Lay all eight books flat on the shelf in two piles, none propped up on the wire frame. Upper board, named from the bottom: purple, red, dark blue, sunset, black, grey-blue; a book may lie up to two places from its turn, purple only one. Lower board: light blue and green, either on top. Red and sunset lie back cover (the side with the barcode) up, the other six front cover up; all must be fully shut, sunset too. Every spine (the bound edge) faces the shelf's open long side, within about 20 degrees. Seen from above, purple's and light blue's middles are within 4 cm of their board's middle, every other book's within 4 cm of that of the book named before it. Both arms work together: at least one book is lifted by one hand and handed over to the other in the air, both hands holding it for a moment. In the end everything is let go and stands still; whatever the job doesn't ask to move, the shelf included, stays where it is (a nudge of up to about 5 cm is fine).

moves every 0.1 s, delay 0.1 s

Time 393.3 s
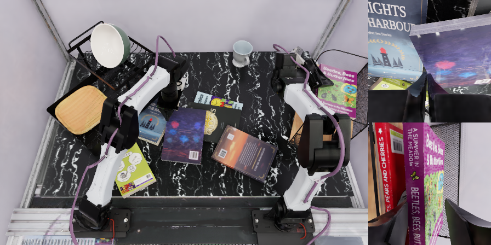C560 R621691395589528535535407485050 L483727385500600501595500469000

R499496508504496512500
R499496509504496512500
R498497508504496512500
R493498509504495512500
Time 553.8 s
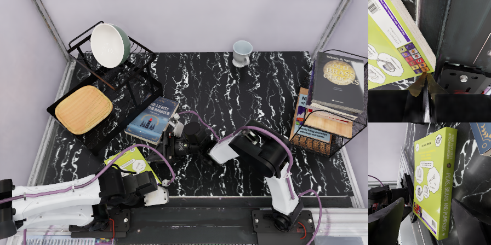C560 R468730344406531509533591527070 L452734307513598513511512401000

L503511501
L502512500
L503511500
L502512499
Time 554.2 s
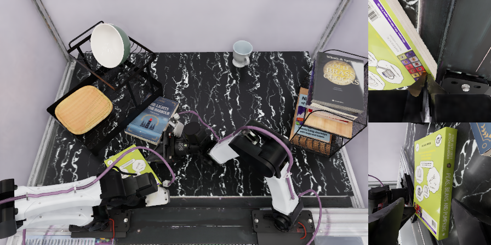C560 R468730344406531509533591527070 L453737308515598515512514402000

L502511498
L502513497
L502515497
L502516497
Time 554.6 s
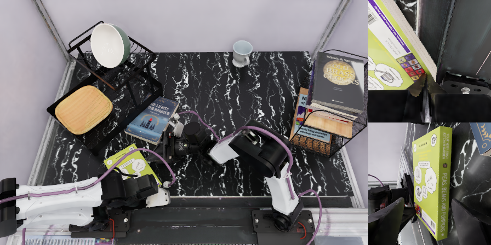C560 R468730344406531509533591527070 L453738308516598516512514402000

L502516497
L501515498
L501514498
L501513499
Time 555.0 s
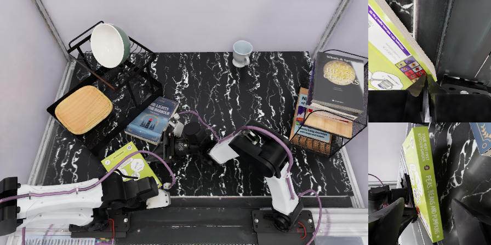C560 R468730344406531509533591527070 L454740307516597516512514402000

L501512499
L501512499
L501512499
L501512499
L501512499
L501512499
L501512499
L501512499
L501512499
L501512499
R497502500500499501500 L501512499
R495504500500499502500 L501512499
R491505499501498503500 L501512499
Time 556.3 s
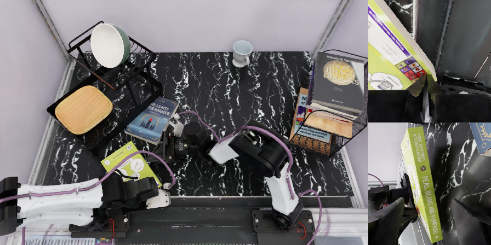C560 R468730344406531509533591527070 L454740307516597516512514402000

R487501499502497505500 L501512499
R481494498503496506500 L501512499
R477490497503495505500 L501512499
R472490492502494504500 L501512499
